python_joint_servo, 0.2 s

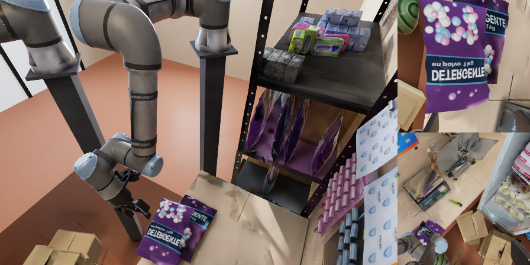R joints -72 -53 -113 -78 83 16, 370 -365 1089, 45 0 -89, 0 -100 -1, 88. L joints -132 -177 -78 -20 116 169, 437 -113 243, 24 38 -89, 49 75 45, 88. Camera 874 -6 1064, -70 20 -69, 27 96 0
right.servo_j([-1.264, -0.933, -1.965, -1.365, 1.440, 0.273])
right.gripper.move(0.088)
left.servo_j([-2.307, -3.088, -1.361, -0.341, 2.023, 2.958])
left.gripper.move(0.088)

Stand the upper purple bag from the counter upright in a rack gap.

left.servo_j([-2.319, -3.110, -1.342, -0.351, 2.044, 2.943])
